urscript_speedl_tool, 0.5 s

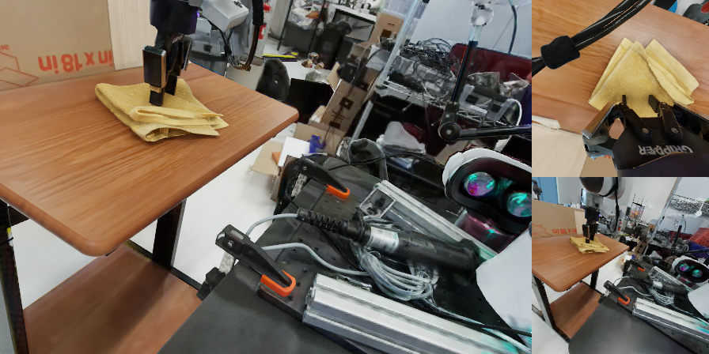R -115 248 594, 0 100 0, -13 0 -99, 53. Camera 279, 15 52 84, 96 -28 0

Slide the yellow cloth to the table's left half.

speedl(in_tool([-0.041, 0.144, 0.000, 0.00, 0.00, 0.00]), a=5)
rq_move(102)
